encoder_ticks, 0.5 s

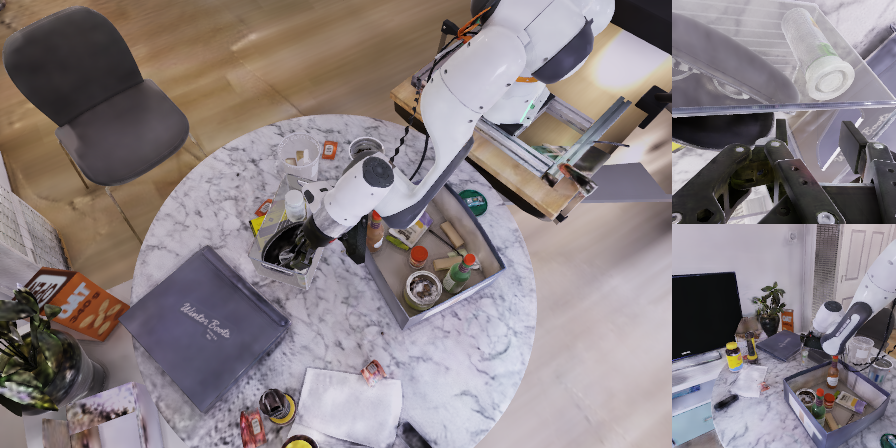R joints 23 50 -27 -104 1 180 62, 756 -44 113, 50 -24 -83, 73 63 26, 44. Camera 953 323 1073, -31 -34 -89, -73 68 0
2312,2612,1744,859,2063,4100,2759,44

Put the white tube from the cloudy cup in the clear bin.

2362,2471,1691,808,2052,4006,2724,43
